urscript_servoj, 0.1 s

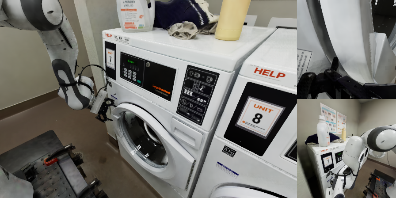R joints 30 53 5 -111 -103 137 27, 527 246 -468, 62 -33 -72, -79 -29 -54, 82. Camera 167 -404 144, 59 57 -57, 68 -73 -2
servoj([0.5195, 0.9335, 0.0894, -1.9416, -1.8006, 2.3979, 0.4794])
rq_move(1)

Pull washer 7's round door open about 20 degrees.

servoj([0.4903, 0.9048, 0.0971, -1.9916, -1.7720, 2.4469, 0.4427])
rq_move(2)
